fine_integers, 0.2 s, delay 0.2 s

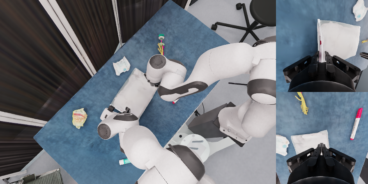R 470 -87 79, 0 0 -100, -100 -2 0, 1. L 463 143 34, 5 -42 -91, 15 -90 42, 21. Camera 303 217 1210, 17 -18 -97, -74 -67 0
46954,-8702,7937,-22442,21968,14,131,46346,14288,3444,26999,2212,270,2110

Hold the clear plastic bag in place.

46806,-8741,7926,-22463,21964,32,7,46440,14312,2880,27042,1833,375,0
